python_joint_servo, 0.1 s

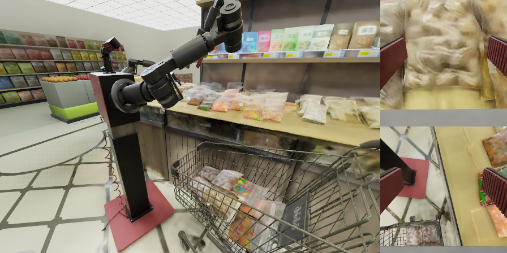R joints 34 31 20 -70 130 108 -35, 383 -199 331, -6 48 -87, 99 12 0, 83. L joints -25 21 32 -65 -86 45 -47, 840 637 94, 68 21 -70, 29 -96 1, 84. Camera -266 -973 360, 58 71 -40, 78 -63 0
right.servo_j([0.596, 0.538, 0.351, -1.213, 2.270, 1.889, -0.618])
right.gripper.move(0.083)
left.servo_j([-0.429, 0.373, 0.559, -1.126, -1.500, 0.784, -0.823])
left.gripper.move(0.084)

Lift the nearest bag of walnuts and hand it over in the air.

right.gripper.move(0.086)
left.servo_j([-0.397, 0.400, 0.571, -1.085, -1.536, 0.749, -0.814])
left.gripper.move(0.085)
